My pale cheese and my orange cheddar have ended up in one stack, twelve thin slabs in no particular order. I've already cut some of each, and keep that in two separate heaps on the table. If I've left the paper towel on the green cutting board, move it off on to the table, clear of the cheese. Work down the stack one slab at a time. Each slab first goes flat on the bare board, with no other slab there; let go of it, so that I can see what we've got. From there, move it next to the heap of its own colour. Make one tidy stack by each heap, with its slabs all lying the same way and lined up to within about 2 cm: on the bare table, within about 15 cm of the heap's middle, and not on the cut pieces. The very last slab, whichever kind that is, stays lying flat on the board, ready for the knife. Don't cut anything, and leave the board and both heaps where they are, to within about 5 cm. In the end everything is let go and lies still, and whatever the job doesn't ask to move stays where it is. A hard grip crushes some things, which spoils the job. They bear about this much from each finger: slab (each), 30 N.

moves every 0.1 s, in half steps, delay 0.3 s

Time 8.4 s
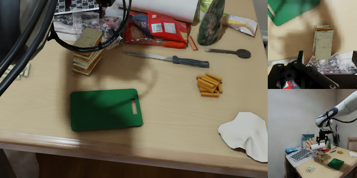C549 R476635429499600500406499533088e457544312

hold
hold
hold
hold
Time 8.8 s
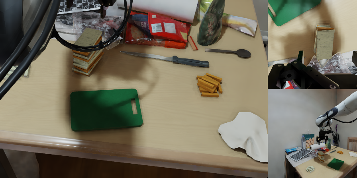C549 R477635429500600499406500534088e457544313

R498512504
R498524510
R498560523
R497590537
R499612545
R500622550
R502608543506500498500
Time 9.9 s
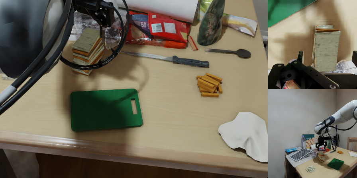C549 R476656433499600497406500534088e458556320

R500504516507500499500
R499500514507500499500
R499500514
R499500511
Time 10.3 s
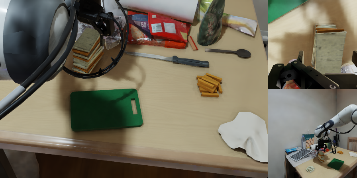C549 R476662434499600497406500534088e458560322

R499500511
R499502508
R498504504
R497504500
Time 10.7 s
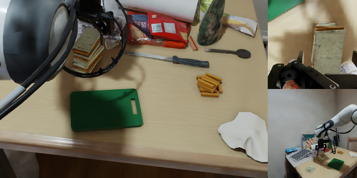C549 R476662435500600498406500534088e458560322

R497504497
R497502497
R497500497
hold
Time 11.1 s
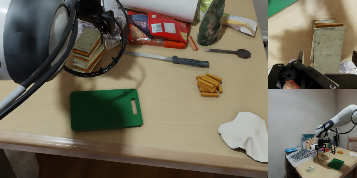C549 R477662436500600500406500534088e458560322

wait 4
R502494496
R502490493
R502490493
R502490493
R502490493
R502492493
R501494494
R501496494
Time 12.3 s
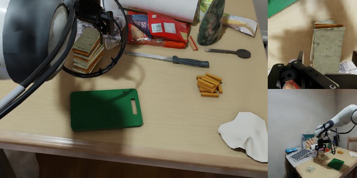C549 R476662436500600500406500534088e458560322

hold
hold
hold
hold
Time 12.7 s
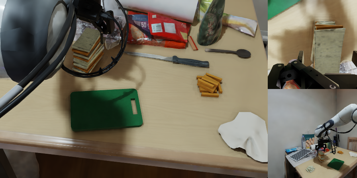C549 R477661435500600500406500534088e458559322

hold
R500500503500500500460
R500500503500500500460
R500500503500500500460
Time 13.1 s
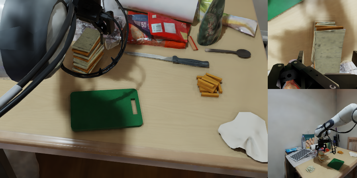C549 R477661435500600500406500534088e458559321

R500500503499500498460
R500500503499500498469
R500500503500500500480
R500500503500500500484
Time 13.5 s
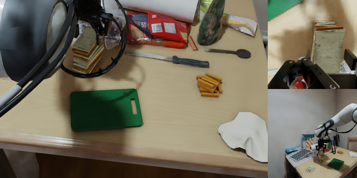C549 R476661435500600500406500534059e458559321

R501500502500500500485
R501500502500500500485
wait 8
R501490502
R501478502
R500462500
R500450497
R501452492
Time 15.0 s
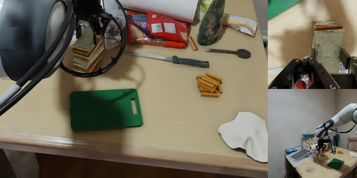C549 R476661435500600500406500534049e458559321

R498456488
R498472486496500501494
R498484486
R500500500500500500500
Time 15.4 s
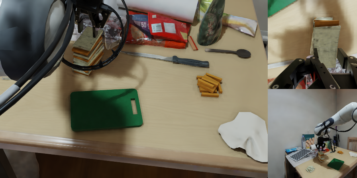C549 R477655437500600502406500534036e458558321

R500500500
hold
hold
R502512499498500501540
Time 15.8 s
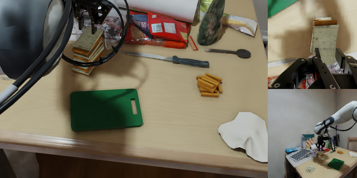C549 R477653437500600502406500534034e458557321

R502522496497500500540
R502538496497500500540
R502550496496500501540
R502548499497500500531
R503542503500500500521
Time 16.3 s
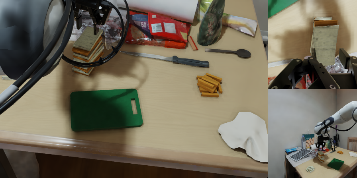C549 R477654437500600501406500534052e458557321

R504526507502500499512
R503514510
R503506510
R503504510
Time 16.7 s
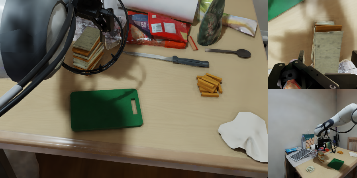C549 R476660435500600499406500534087e458559322

R502504509
R502506506
R502506506
R501506504
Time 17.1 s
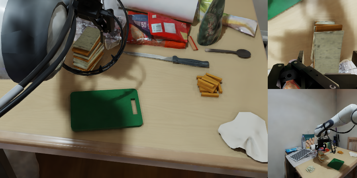C549 R477661435500600499406500534088e458560322

R503504503
hold
hold
hold
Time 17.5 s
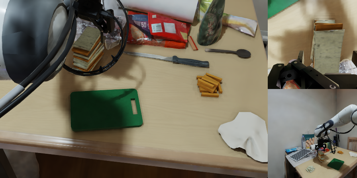C549 R477661436500600500406500534088e458561322

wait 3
R502500499500500500460
R502500499500500500460
R499500498500500500460
R499500498500500500460
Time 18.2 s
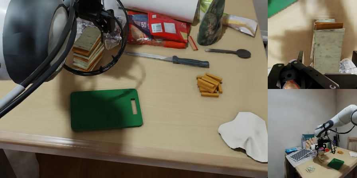C549 R477661436500600500406500534087e458561323

R499500498500500500470
R499500498500500500480
R499500498500500500484
R499500498500500500485
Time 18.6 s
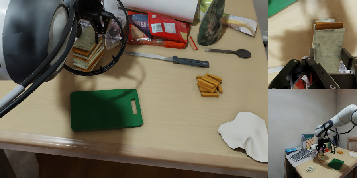C549 R477661436500600500406500534052e458561322

R499500498500500500485
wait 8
R499488498
R499476498
R499460498
R499444498
R499442496
R498448491
R497464487
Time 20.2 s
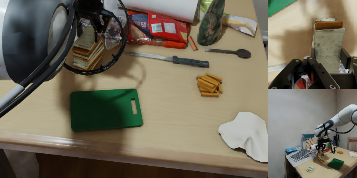C549 R477660437501600501406500534049e458560322

R498478486494500502490
R497486484494500502490
R497488484494500502490
R497488484494500502490
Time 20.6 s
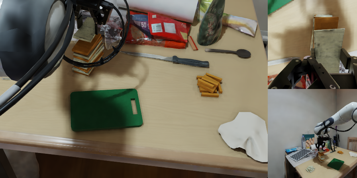C549 R477654438501600503406500534049e458558321

R497488484494500502490
R498488488494500502490
R499490493
R500492497
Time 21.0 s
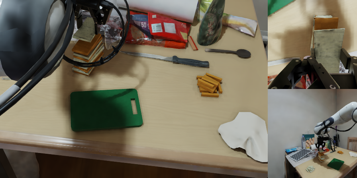C549 R477654437501600502406500534049e458558321

hold
R500500503
R498502504
R498504504
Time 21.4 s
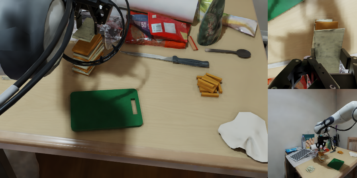C549 R477652436500600499406500534049e458557321

R498504504
R498504504
R501504504
R501504504
R501504504
R500504503
R500504503
R500504503
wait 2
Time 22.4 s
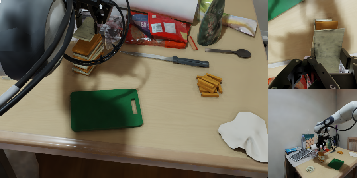C549 R477652436500600499406500534049e458557321

hold
hold
hold
R503500485
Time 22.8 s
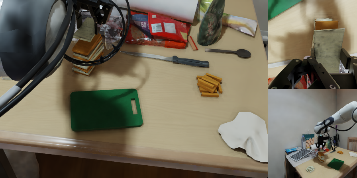C549 R477653436500600499406500534049e458558321

R508502470
R523506428
R535508392
R546514355
R550518326
R545538319
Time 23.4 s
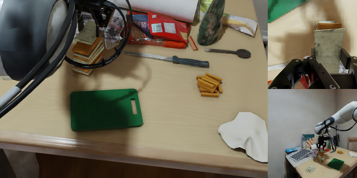C549 R479655433500600499406500534049e459556320

R539558322
R527574342
R521580363
R514578392
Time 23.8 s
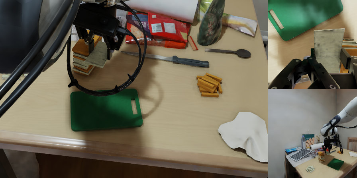C549 R488660416499600498406500534049e461544312

R511570413
R507558440506498498490
R505550462506498498490
R502538477506498498490
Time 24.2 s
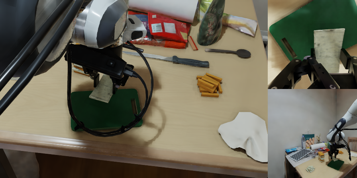C549 R492674399499600497406500534049e463540308

R503532487
R502518490
R501508492
R501504492
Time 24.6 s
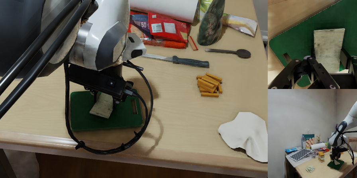C549 R492682394499600498406500534049e464541309

R501504492
R501504492504500499533
R501504492504500499533
R499502490502500499533
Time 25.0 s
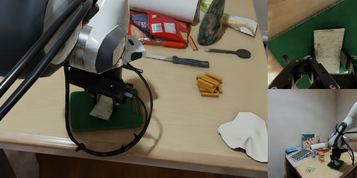C549 R492683394499600498406500534049e464542309

R501500492502500499523
R502498493502500499513
R502494496
R502494496
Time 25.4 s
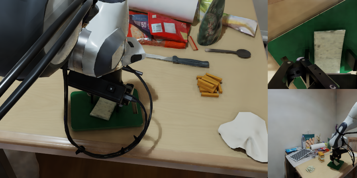C549 R492684393499600500406500534073e464542309

R500492497
R499492498
R499492498
R499496498
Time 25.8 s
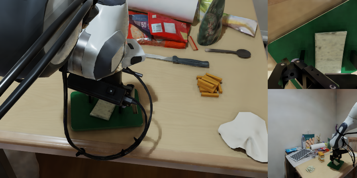C549 R492685393500600500406500534082e464542309

hold
hold
R499488498
R499474498
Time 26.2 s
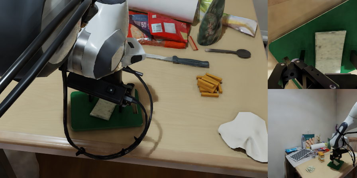C549 R492683393500600501406500534082e464541309

R499454498
R497438497
R498442494
R495452491
R497472490
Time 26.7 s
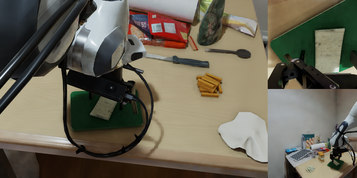C549 R493680393500600502406500534082e463539307

R497488490493500501500
R498498491493500501500
R499502493
R499500496
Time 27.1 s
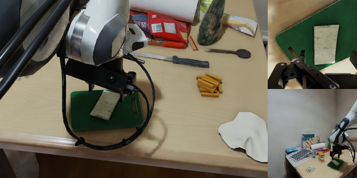C549 R493673394500600502406499534082e462536304

R499500496
hold
hold
R504498505
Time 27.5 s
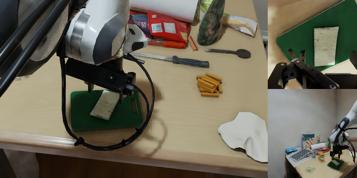C549 R492673392500600501406499534082e462535304

R504498505
R504500505
R503502503
R501504502
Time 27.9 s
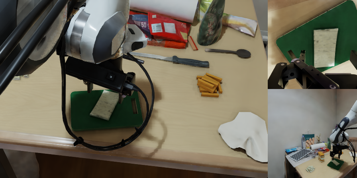C549 R492673392499600500406499534082e462535304

R503504500
R501504502
R501518504502500499500
R501532507
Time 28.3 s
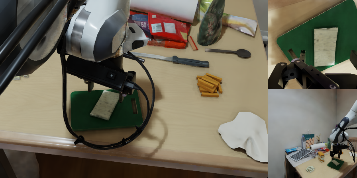C549 R492672392499600499406500534082e462535304

R501554510502498499500
R503568516
R503566519
R502556522
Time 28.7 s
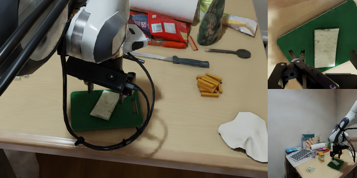C549 R492674392499600499406500533082e462536305

R501538520
R501520520506498501500
R500510518506498501500
R500504516506498501500
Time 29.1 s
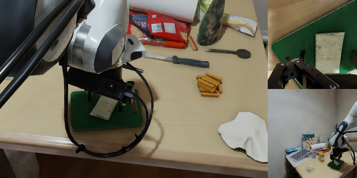C549 R492682392500600497406501533082e463540308

R499504514506498501500
R499506511
R499506511
R501506507
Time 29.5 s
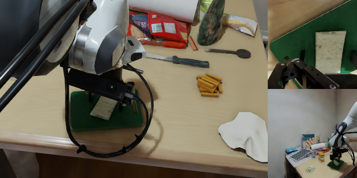C549 R493683393500600497406501533082e463541309

R501506504
hold
hold
hold
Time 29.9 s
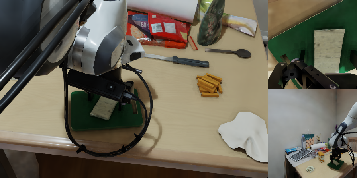C549 R492684394500600499405501532082e463542310

hold
hold
hold
hold
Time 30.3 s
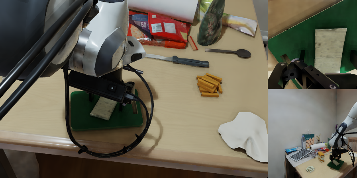C549 R493684394500600500405500532082e464542310

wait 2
R499498498500502500460
R499498498500502500460
R499498498500502500460
R499498498500502500468
R499498498500502500479
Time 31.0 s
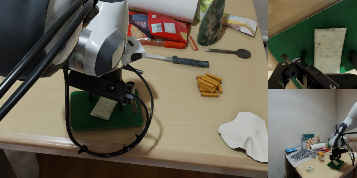C549 R492684394500600500405500532074e464542310

R500498497500500500486
R500498497500500500487
R500500497500500500487
hold
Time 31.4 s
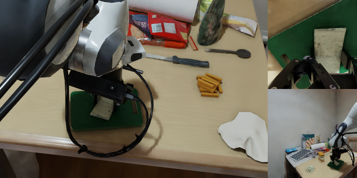C549 R492684394500600500405500532050e464542310

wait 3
R500500497
R500498497
R500500497
R500500497
R500484497
R500468497
R469446503
R438426507
R388438513
R349458516
R328480519494504499490
R325496518494506499490
